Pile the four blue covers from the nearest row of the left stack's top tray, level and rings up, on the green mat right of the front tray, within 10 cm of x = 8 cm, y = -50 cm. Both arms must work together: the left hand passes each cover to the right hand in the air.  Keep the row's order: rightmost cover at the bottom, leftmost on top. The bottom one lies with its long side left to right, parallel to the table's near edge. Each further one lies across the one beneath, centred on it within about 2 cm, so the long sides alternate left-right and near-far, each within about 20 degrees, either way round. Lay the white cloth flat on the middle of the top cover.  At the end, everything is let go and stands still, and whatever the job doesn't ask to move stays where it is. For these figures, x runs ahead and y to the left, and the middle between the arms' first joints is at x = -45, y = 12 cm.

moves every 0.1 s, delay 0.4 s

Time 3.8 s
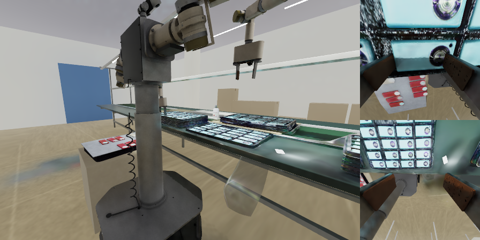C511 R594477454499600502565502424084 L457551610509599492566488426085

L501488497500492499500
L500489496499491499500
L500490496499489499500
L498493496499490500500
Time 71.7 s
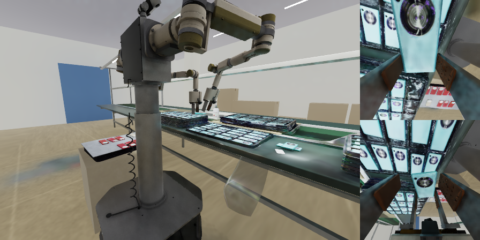C511 R549529523473594521438500421066 L533537532500600499441499419055

hold
hold
R500507500
R500521499500497500500
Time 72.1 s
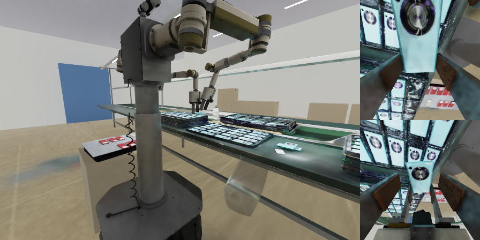C511 R547528523472594520441500419066 L533537532500600499441499419055

R499524498500496500500
R498512498
R499502499
hold
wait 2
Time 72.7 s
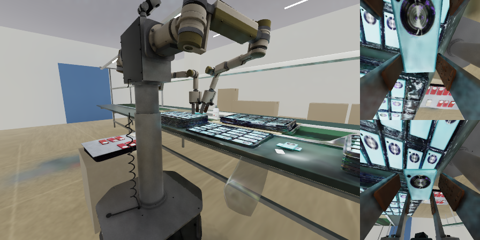C511 R546535523471594519444499417066 L533537532500600499441499419055

R500500500500500500480
R500500500500500500480
R500500500500500500492
R500500500500500500492
R500500500500500500492
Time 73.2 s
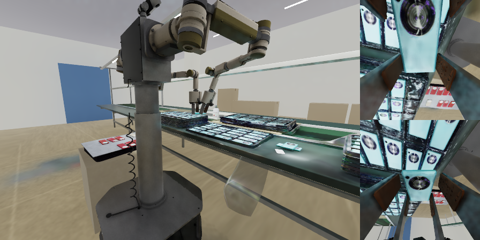C511 R547535523471594519444500417055 L533537532500600499441499419055

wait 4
L500499500500501499530
L500499500500501499530
L500493500500500500513
L500487500
L500488500
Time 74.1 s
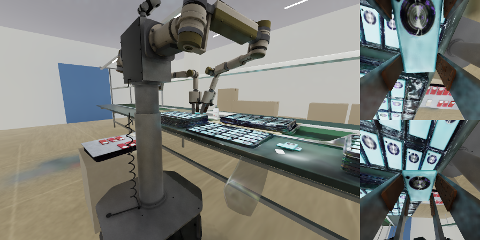C511 R547535523471594519444500417054 L533537532500600500441500419071

L500494500
hold
hold
hold
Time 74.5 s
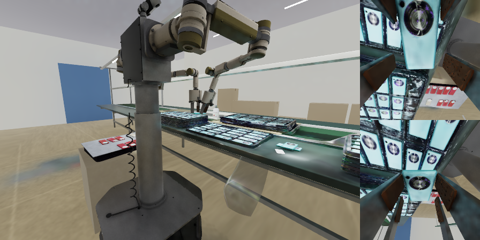C511 R547535523471594519444500417054 L533533532500600499441500419084

R505502499
R520506496499501500490
R539510491499503500490
R556515485499504500490
R570519476498505501490
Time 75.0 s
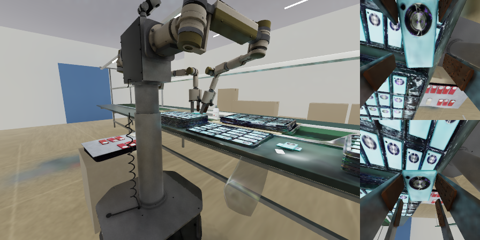C511 R547535523471594519445500417054 L533533532500600499441500419084

R581522467498506501490
R589524456498506501490
R595525444498507502490
R595523433499508502490
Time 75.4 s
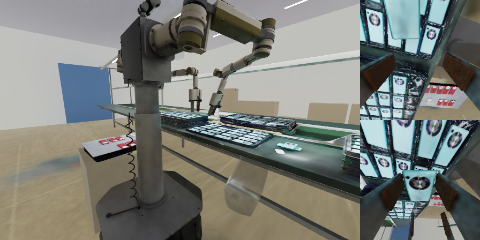C511 R569541517472594519441498419054 L533533532500600499441500419084

R591521424500508500490
R585519417500508500490
R576516413500508500490
R568512412501508499490
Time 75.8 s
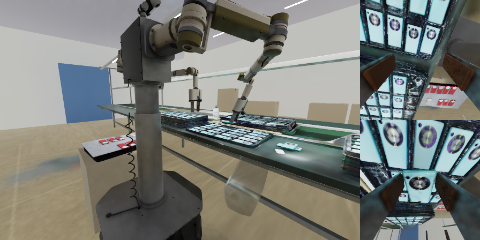C511 R609551494471594520434496425054 L533533532500600499441500419084

R557508416501507499490
R546506422501506498490
R534504435501505498490
R523502451501504499490
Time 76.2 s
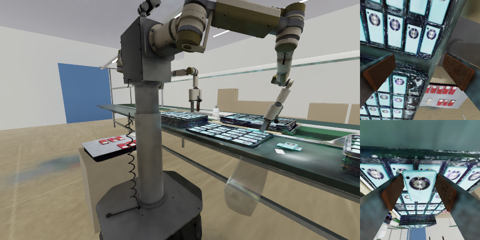C511 R642558458474594524427497431054 L533533532500600499441500419084

R514500471
R505500489
hold
hold
